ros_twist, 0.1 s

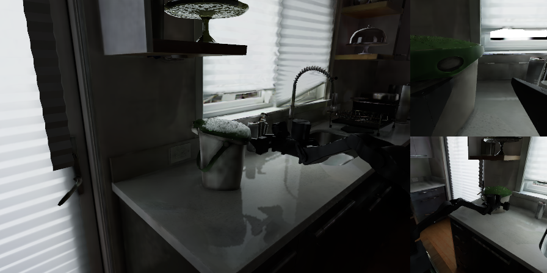R 707 -151 172, 100 7 1, 7 -100 -2, 85. Camera 56 608 461, 77 -58 -28, -60 -80 0

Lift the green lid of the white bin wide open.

twist: {linear: {x: -0.006, y: -0.008, z: 0.053}, angular: {x: 0.00, y: 0.00, z: 0.00}}
gripper: {position: 0.085}
